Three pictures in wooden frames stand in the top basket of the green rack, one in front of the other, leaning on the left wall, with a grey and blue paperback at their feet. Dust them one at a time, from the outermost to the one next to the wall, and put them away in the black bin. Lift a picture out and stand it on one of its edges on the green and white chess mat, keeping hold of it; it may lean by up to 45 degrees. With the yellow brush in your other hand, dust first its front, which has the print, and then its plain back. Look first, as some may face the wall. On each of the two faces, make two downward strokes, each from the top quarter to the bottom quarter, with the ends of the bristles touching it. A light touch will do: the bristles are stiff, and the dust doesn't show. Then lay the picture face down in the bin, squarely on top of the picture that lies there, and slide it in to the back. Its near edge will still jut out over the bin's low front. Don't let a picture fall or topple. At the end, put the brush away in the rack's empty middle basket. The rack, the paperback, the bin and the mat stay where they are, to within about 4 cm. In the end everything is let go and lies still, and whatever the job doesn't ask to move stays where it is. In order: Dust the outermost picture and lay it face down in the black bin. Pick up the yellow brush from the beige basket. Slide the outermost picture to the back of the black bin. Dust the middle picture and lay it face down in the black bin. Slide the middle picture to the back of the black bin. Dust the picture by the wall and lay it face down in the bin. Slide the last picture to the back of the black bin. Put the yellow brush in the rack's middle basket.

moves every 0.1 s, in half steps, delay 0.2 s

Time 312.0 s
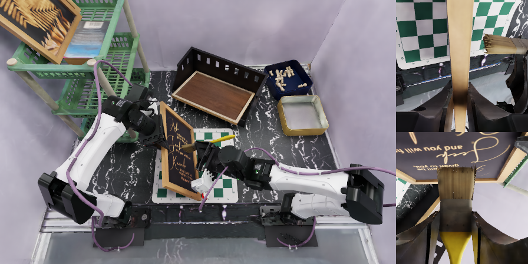C560 R495692347422545543453412507037 L469687346539591516591459510014

R458458532499496494490 L507502505
R462470526499498494490 L507502505
R462484519499500494490 L507502505
R461492503498498496490 L507502505
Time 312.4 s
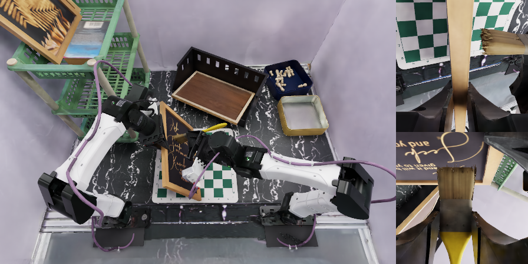C560 R488685354422547542451413506037 L469687346539591516591459510014

R463492486500496500490 L506502503
R482500480503496505490 L506502503
R492502482505496509490 L506502503
R506528483506498511490 L506502503
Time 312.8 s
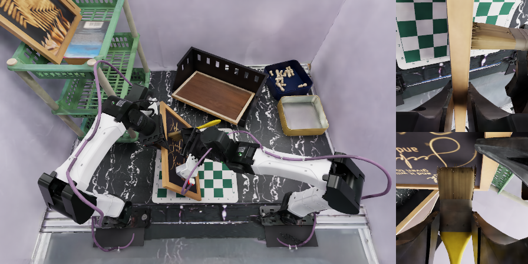C560 R484685354423548541450414506037 L469687346539591516591459510014

R524556482505500509490 L506502503
R524546482505500509490 L506502503
R524540482504498511490 L509502504
R522536481505498513490 L509500504
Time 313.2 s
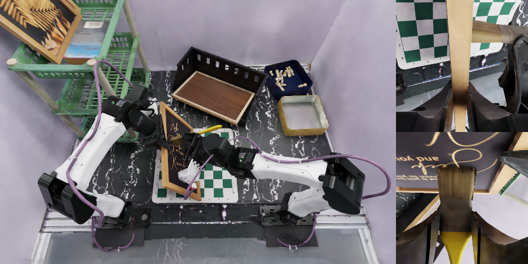C560 R488695353423548542449414506037 L469687346539591516591459510014

R522534481505496513490 L509500504
R524540482504496516490 L509500504
R523538483504496520490 L509500504
R527548483503496521490 L509500504
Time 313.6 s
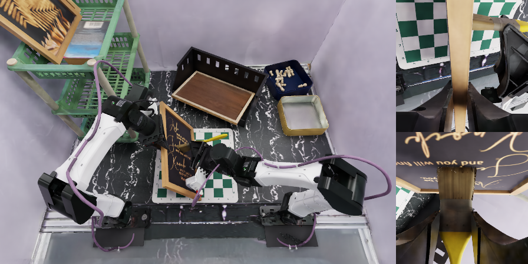C560 R492703351423547543451413506037 L469687346539591516591460510014

R528556480502498520490 L509500504
R518542488501500518490 L509500504
R519548489496500514490 L509500504
R523556487492500507490 L509500504
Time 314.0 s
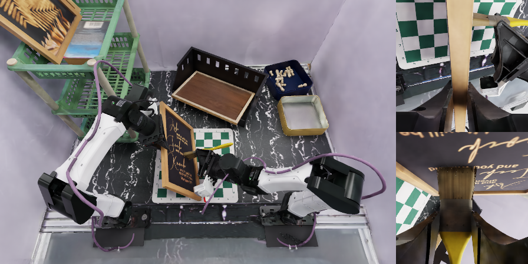C560 R498714348420542543455411504037 L469687346539591516591460510014

R520552487490498503490 L509500504
R527526487490498494490 L509500504
R529492491492496490490 L509500504
R534454495494496485490 L509490504
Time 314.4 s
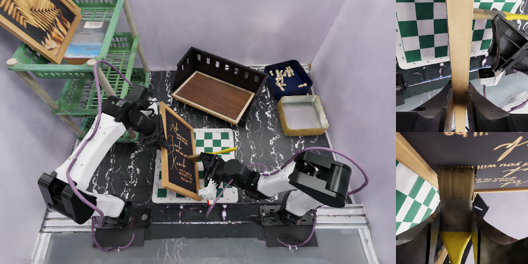C560 R501720348420542543456411505037 L469687346539591516591460510014

R540434498496496480490 L506478503
R538434499494496473490 L506468503
R550446500494496469490 L509434495507500492490
R568468494491498464490 L509402484514498488490
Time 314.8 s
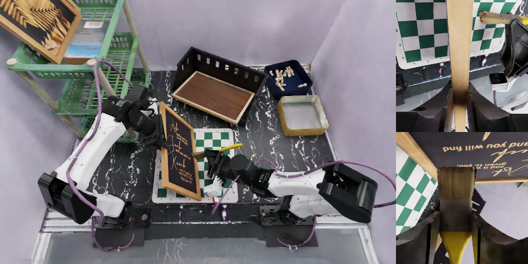C560 R506705350421542544455411503037 L469686346538591516591460510014

R578498491490502465490 L511378474520496482490
R576508488491502471490 L517362472526496477490
R563514486492502477490 L520364475527496471490
R567516488493504483490 L519364473529496470490
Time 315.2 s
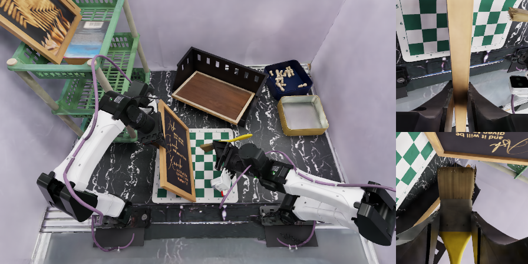C560 R517700351427551546445416506037 L469677343537591519592461508014

R572514490496506489490 L519366473529496470490
R579520490496510493490 L519392480545536486490
R583536489496510493490 L517416489564576504490
R578558484493510492490 L514440497577610519490
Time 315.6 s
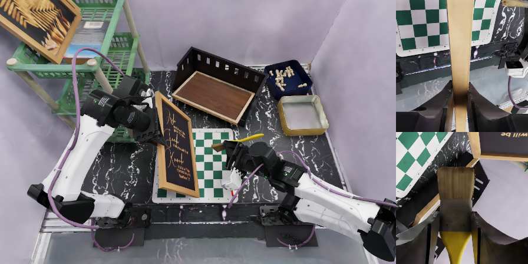C560 R528698351431550552445417507037 L470665339540588526591458499014

R574566484492508493490 L512452505587630529490
R565564485491506496490 L510456515592638534490
R556558485491504496490 L511456519595642535490
R541552484490502499490 L513452523596644534490
